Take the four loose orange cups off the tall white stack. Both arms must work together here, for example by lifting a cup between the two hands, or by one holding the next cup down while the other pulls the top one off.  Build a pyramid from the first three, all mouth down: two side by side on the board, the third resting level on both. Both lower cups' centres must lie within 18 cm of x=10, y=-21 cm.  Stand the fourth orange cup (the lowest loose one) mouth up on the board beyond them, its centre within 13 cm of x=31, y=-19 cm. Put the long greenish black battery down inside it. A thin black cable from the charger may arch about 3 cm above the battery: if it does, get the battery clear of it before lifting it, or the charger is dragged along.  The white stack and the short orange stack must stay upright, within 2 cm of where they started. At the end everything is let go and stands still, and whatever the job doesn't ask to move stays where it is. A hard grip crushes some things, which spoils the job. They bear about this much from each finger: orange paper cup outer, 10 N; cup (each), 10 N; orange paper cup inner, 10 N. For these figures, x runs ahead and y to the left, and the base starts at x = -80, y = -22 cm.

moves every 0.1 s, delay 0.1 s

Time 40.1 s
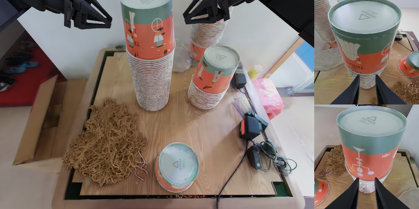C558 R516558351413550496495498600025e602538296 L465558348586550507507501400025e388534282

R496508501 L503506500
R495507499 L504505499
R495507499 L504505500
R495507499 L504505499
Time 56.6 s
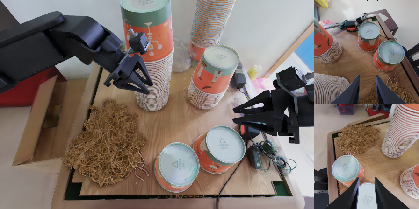C558 R540577284424561522527500596025e642527239 L491577304572566479472501404025e390544282

R485495523501496503500e492523522 L481493499499495496500
R482493525500493503500e488526529 L477489500498494494500
R474490534501493505500 L465489503498491495500
R476491536500494504500 L468489509499490496500
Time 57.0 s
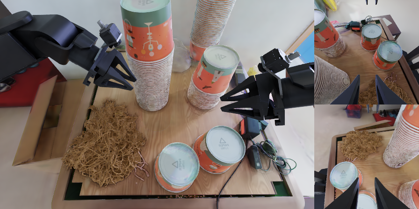C558 R532574290420558514517500599025e639535249 L480573305577562485481500402025e382541272

R480489540501495503500 L475490512499492495500
R481491542500495503500 L479490515499492495500
R488496530499498502500 L486496512498494497500
R490498532499499502500 L488497515499495498500
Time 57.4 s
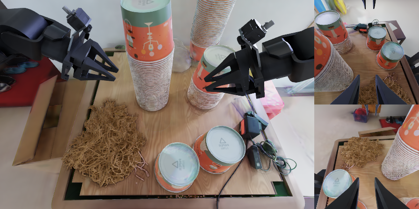C558 R524569301417555506507499600025e632540262 L471569308582557493491501400025e376538265

R490498534499497502500 L491495520499495497500
R485494545499497502500 L489492528499493496500
R489499531 L493494519500496497500
R494502532499501500500 L497493523500497498500
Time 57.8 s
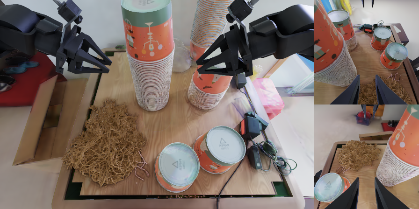C558 R520565314415552502501498600025e625541272 L466568316583555498498500400025e376538265

R495503534498499500500 L500492528500497498500
R492499545498499501500e475505528 L502491536500496497500e513507519
R492500532e481506520 L502495523500498498500e510508512
R494501532498501502500 L502495524500498497500
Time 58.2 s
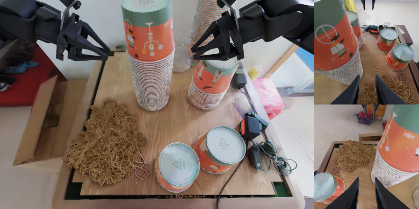C558 R519565323415553499498498600025e620541279 L465565324584554500500500400025e378538269

R496499536 L502495528500498497500
R492496548498501501500 L504493537500496497500
R492498531 L504493525500497498500
R495502528498501500500 L502495521
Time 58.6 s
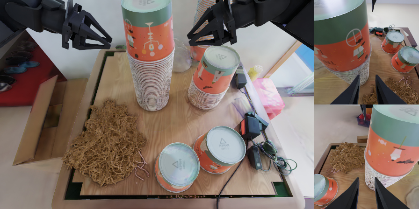C558 R517562334414551498496498600025e614541286 L465564334585553503503500400025e382539274

R497505525 L502496521500499498500
R494503530498501500500 L504495524500498497500
R492501523 L504497519
R495504519498500500500 L502498515
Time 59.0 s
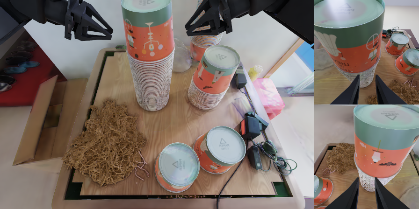C558 R517561342414551497494497600025e608539291 L465562341586551504505501400025e385538278

R497506514 L503497511
R496505513 L503499509499499499500
R495504510 L504500508
R494504511 L504499508
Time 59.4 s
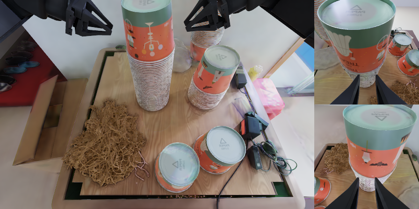C558 R517561346414551496494498600025e605538294 L465562345586551506506501400025e387538280

R494504510498500501500 L505498508
R494504510 L504498508500499499500
R495505511 L504499508
R495504508 L504499504
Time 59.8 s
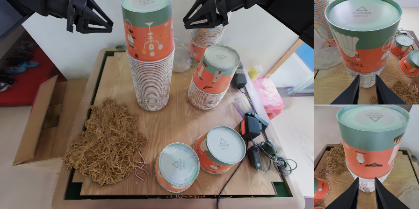C558 R516561349414550496494498600025e603537295 L465561347586551506507500400025e388537282

R495504505 L505499503
R496505503 L504499502
R496505502 L504499501
R496505502 L504499502
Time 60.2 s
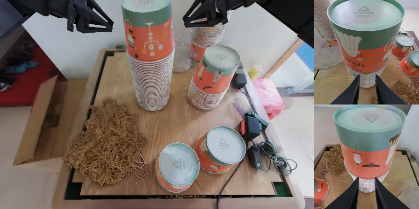C558 R516560350414550496494498600025e602537296 L465561347586550506507500400025e389538282

R496505502 L504499501
R496504502
R498503501
hold
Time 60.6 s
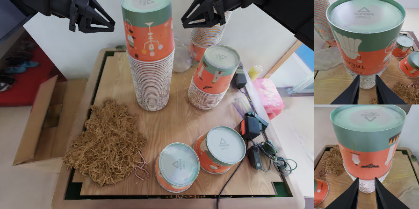C558 R515561351414550495494499600025e601537297 L466561348586550506507500400025e389538283

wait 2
R491501500 L507500501
R483500501 L515499502
R477500498500498499500 L520499501
R476500497 L520499500
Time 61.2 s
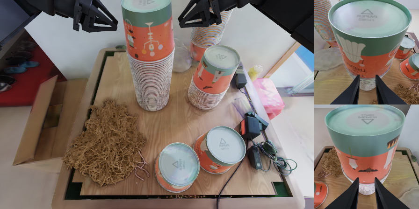C558 R512561351413550496495500600025e599538298 L469561349586550507508499400025e391538284

R482499498 L517499498
R487499498 L515499497
R493499498 L509499497
R495500498 L505500497
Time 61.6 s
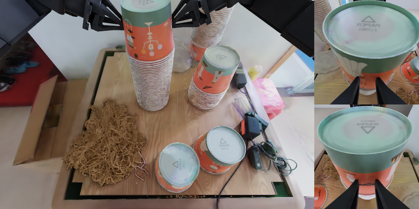C558 R506561351414550495495500600025e595538300 L474561350586550507509499400025e393539286

R495500497 L505500496
R494499497 L505500496
R494500497 L505500496
R494499497 L505500496
R495500497 L505500496
R495500497 L504500497
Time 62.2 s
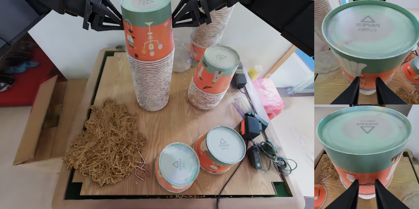C558 R506561352414551496495500600025e595538300 L474561350586550507509500400025e393539286

R495500497 L504500497
R495500497 L504500497
R495496497 L504496497
R495492497 L504492497
R495482496 L503481498
R495472496 L502472499
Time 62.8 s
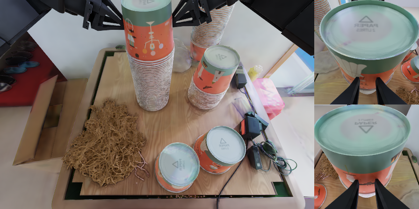C558 R507560352415552496496501600025e595535300 L474559350586551507508499400025e393537286

R495456495501498502500 L503457499
R495447494501498502500 L503449498
R495439492503497501500 L503441497
R495436491503496501500 L502439497
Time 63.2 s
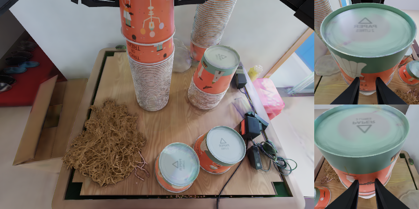C558 R507545354414551497497502600025e595527301 L474543350586550507509499400025e392529287

R495441491502496501500 L503446497
R495449492501497501500 L502453499e504478503
R495472495e496490501 L503476499e504491503
R495490497e497501502 L504492501
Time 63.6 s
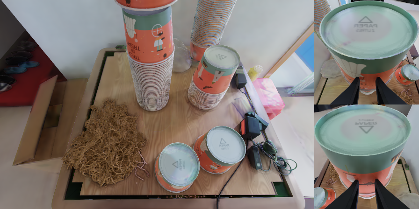C558 R507523352415553496495499600025e595515301 L475523349586551507508501400025e393518288

R493499497 L502499502
R493499496 L501499501
R493497496 L501499502
R493497496 L501499502
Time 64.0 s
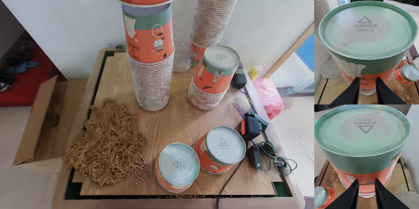C558 R507524352415552496496500600025e595515301 L475523349586551507508501400025e393518288

R494498496 L502499501
R494498497 L502499501
R494498497 L502499500
R494498497 L502499500
R494498496 L502499500
R494498496 L502499500
R494498496 L502499500
R499498487500500501500 L507499492500502499500
R504498479 L512499485
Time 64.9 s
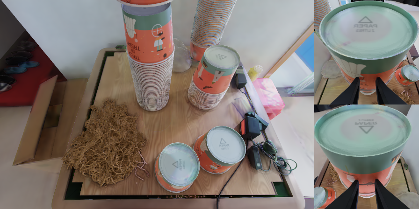C558 R507523353415552498498502600025e597515300 L474523350586551508509500400025e393518288

R510498463502499501500 L518499473500505500500
R511498457502499500500 L520501467500506501500
R512498451502498500500 L521503464500507501500
R512497452502499500500 L520503463500507501500
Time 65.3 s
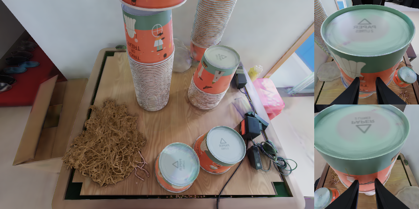C558 R513524343415552502504502600025e607516293 L481521341586551504505500400025e391518286

R506498462502498500500 L515504473500505501500
R507498462502497500500 L515505473500505500500
R508499460501499501500 L517505470499505500500
R508499461e522508479 L517506470500506501500
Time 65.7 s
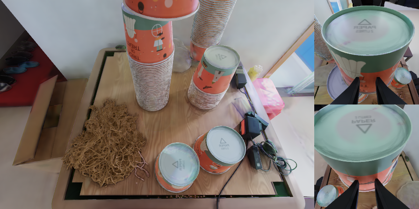C558 R518524334416553505507501600025e616517286 L485521333586551501501500400025e390518285

R509501460502499500500e521509478 L518509469500506501500
R509504459501500500500 L518511469500505501500e501511501
R509504457502499500500 L519512467499507501500e502512503
R509507458502499500500 L519516468499507501500
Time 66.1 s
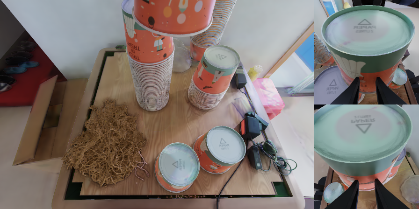C558 R523526323416554509511501599025e624519277 L491522324585552498497501400025e389519285

R511511459502500500500 L521518469499507501500
R512515456502500500500 L522522466499508501500
R511518458501500500500 L521526468499507501500
R510521460501500499500 L520529469499507501500
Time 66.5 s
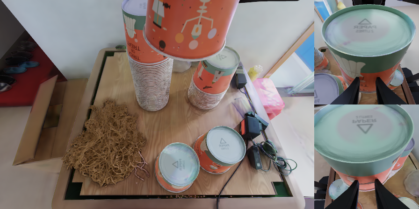C558 R530531310417554513516501599025e633520264 L497528313584553493491502400025e390523285

R509523461501500499500 L520531469498507501500
R505515470 L515523476498506501500
R503517471500499500500 L514524477498506501500
R504522472501501501500 L514528479499506500500
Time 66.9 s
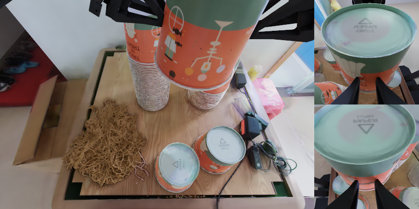C558 R533539303419556516520500598025e638521254 L501536307583554490487502401025e391527286

R507529466499501500500 L518536472497507500500e511528506
R503520471e507504479 L514528477496506501500e510523505
R502519473499499500500e506503480 L513525478497506500500
R503522474501500501500 L514525479499505500500
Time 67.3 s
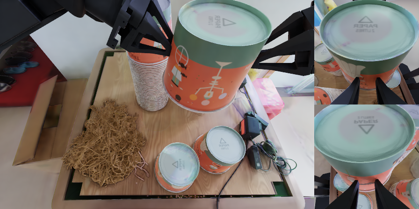C558 R537549296420556520524499597025e641522245 L505547302582556487483502402025e394535288

R506527467499501500500 L517532472498507500500
R503518473 L513524476498506500500
R502518473499499501500 L513524477497506499500
R504522474501500501500 L514527477498506499500
